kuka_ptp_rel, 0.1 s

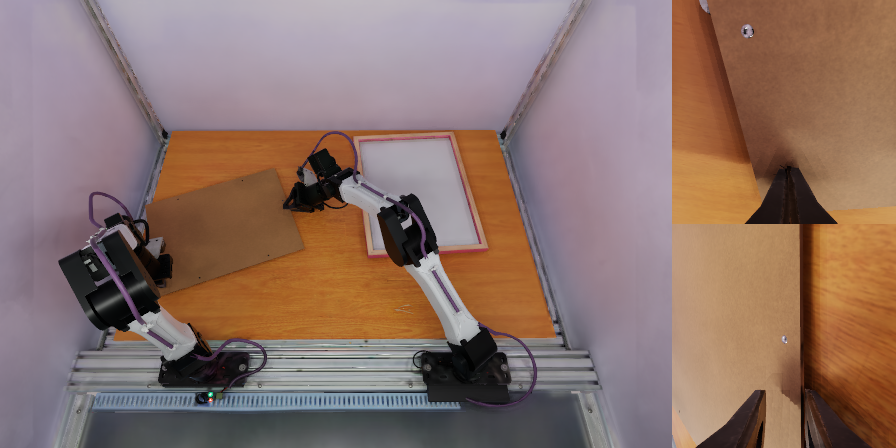R joints 35 153 126 -28 -37 35, 453 133 19, 3 75 -65, 22 -65 -73, 19. L joints 35 96 50 -44 0 21, 213 454 18, -1 0 -100, 24 -97 0, 0. Camera -163 4 967, 51 -1 -86, 0 -100 1

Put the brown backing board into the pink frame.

R: PTP_REL {A1 -0.24, A2 -0.07, A3 -1.69, A4 3.42, A5 -1.86, A6 1.82}
R: GRIP(19.9)
